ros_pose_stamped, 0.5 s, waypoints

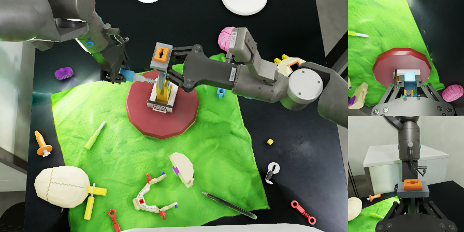R 432 32 203, 26 96 0, 96 -26 0, 16. L 456 119 100, -6 -24 -97, 97 -26 1, 19. Camera 105 19 891, 30 -1 -95, -3 -100 0
right_pose: {position: {x: 0.4323, y: 0.0322, z: 0.2035}, orientation: {x: -0.562, y: -0.431, z: -0.562, w: 0.428}}
right_gripper: {position: 0.0158}
left_pose: {position: {x: 0.4557, y: 0.1190, z: 0.1004}, orientation: {x: 0.788, y: 0.602, z: -0.098, w: 0.078}}
left_gripper: {position: 0.0187}

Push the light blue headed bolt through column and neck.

right_pose: {position: {x: 0.4318, y: 0.0326, z: 0.1900}, orientation: {x: -0.561, y: -0.431, z: -0.562, w: 0.428}}
right_gripper: {position: 0.0000}
left_pose: {position: {x: 0.4556, y: 0.1190, z: 0.1005}, orientation: {x: 0.789, y: 0.602, z: -0.098, w: 0.078}}
left_gripper: {position: 0.0000}
